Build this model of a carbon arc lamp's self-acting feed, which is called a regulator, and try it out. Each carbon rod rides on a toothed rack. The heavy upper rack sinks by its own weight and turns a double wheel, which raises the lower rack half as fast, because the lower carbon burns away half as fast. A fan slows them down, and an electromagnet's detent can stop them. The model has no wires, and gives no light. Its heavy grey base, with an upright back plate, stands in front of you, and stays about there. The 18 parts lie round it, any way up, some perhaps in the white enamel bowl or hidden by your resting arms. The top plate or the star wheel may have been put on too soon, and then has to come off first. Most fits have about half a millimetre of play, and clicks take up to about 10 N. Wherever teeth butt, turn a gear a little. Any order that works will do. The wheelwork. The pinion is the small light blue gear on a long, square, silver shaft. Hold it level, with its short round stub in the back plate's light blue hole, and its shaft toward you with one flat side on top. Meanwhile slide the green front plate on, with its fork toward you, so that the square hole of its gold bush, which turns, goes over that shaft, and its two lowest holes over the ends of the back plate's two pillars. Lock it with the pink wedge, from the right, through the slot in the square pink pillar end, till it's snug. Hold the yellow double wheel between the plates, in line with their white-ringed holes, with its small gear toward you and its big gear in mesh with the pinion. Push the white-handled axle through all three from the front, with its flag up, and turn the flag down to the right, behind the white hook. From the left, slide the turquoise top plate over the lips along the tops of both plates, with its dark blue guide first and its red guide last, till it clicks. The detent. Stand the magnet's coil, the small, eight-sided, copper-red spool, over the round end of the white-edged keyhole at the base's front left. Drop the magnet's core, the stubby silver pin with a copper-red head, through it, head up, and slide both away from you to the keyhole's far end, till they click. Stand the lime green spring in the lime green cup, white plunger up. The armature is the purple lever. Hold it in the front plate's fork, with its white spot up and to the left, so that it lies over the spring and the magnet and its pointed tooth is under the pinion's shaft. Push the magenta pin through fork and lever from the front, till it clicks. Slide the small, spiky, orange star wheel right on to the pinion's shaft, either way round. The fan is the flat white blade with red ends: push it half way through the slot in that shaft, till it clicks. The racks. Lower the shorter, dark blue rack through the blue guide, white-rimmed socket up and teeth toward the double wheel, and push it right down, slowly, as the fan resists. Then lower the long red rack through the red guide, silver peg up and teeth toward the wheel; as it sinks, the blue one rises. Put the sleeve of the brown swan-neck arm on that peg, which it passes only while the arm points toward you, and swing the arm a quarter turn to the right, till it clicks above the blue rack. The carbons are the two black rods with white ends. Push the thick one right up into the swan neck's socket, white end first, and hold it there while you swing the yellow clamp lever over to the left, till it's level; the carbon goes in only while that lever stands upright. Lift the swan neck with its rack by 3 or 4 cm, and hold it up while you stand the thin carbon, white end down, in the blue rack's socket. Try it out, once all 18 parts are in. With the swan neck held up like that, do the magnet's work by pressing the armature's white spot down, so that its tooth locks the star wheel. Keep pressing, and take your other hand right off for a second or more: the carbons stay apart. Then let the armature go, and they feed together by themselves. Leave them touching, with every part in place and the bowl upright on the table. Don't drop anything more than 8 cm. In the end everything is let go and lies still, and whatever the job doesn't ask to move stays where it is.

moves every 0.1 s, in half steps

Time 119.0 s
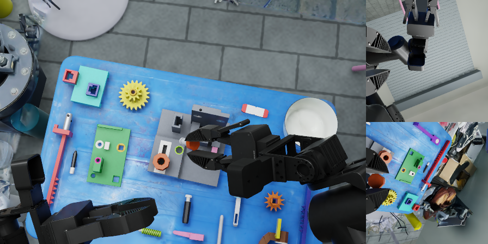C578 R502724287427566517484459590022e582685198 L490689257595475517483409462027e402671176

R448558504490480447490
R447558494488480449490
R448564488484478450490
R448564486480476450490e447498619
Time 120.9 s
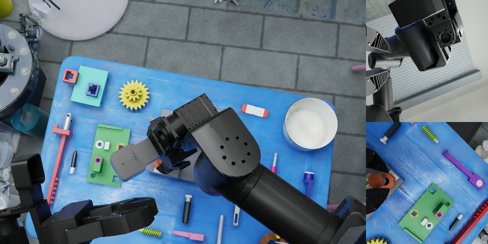C578 R487751283478597487446499584022e565685234 L490689257595475517483409461027e402671176

R492506497
R498512498e512492519
R500514498e515490522
R506516501
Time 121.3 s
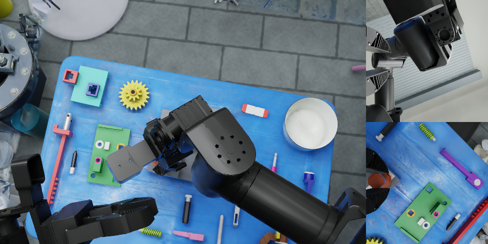C578 R485752283477596487446499584022e565684236 L490689257595475517483409461027e402671176

R500500500
R500500500500500500490
hold
hold
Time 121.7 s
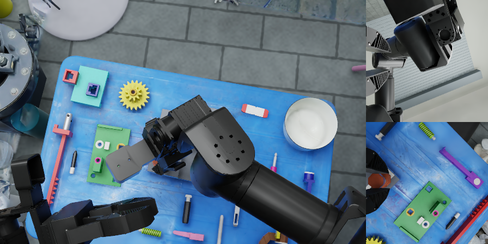C578 R485752283477597487446499584022e565683237 L490689257595475517483409461027e402671176

hold
hold
R502498500
R502494500
R506494497
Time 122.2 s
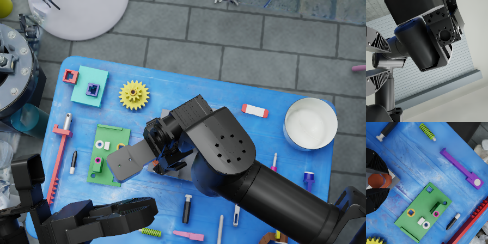C578 R485752283477597487446499584022e566683237 L490689257595475517483409461027e402671176

R510496497e518492512
R508498497e518490516
R504504502
R496508500
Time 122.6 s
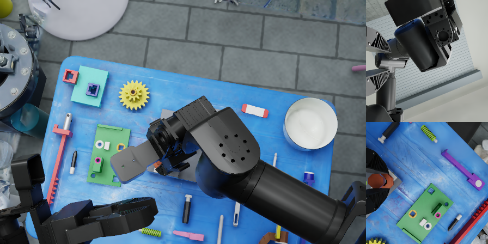C578 R487752283477596487446499584022e568682238 L490689257595475517483409461027e402671176

R500514500
R498514498
R496514498e499494512
R496514496e500494514
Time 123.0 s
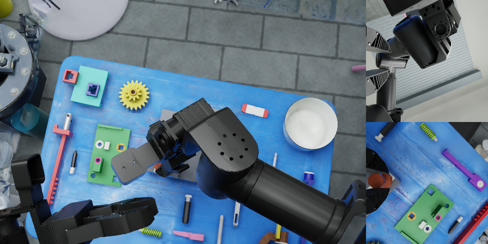C578 R486755282477596487446499584022e568682239 L490689257595475517483409461027e402671176

R502514502
R502514502
R498514500
R496514498
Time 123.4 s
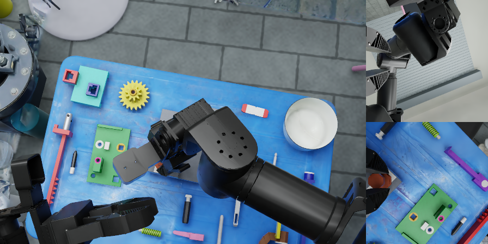C578 R487758283477596487446498584022e568682240 L490689257595475517483409461027e402671176

R500500500
R500500500
hold
hold
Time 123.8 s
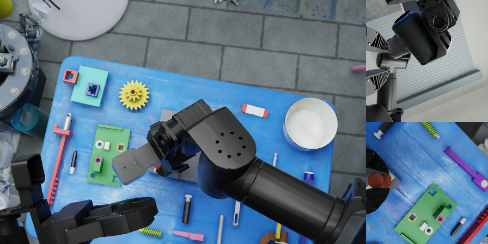C578 R486758283477596487446499584022e568682240 L490689257595475517483409461027e402671176

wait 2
R500498500
R500494500
R500494500504500496490
R500498500505500489490
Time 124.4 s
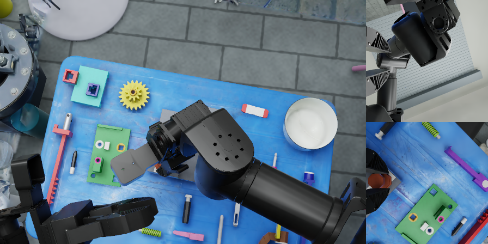C578 R487758283480597488446499584022e567682240 L490689257595475517483409461027e402671176

R498506500503500492490
R498512500
R502514500e503494512
R504508502e507494511
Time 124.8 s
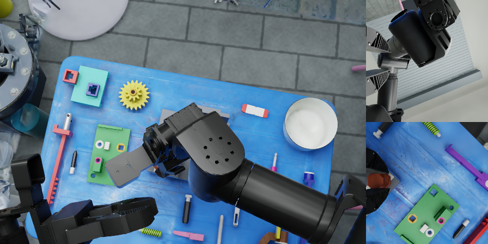C578 R486759283482598489446499584022e566681241 L490689257595475517483409461027e402671176

R504500502
hold
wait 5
R502488502
R500474500
